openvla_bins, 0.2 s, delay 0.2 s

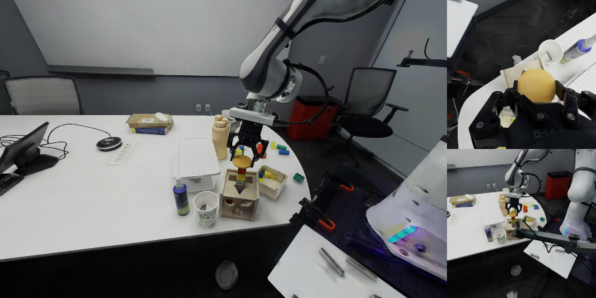R 66 50 585, -24 96 14, -90 -28 33, 72. Camera 598, 4 -83 -56

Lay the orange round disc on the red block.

128 128 128 128 129 128 255
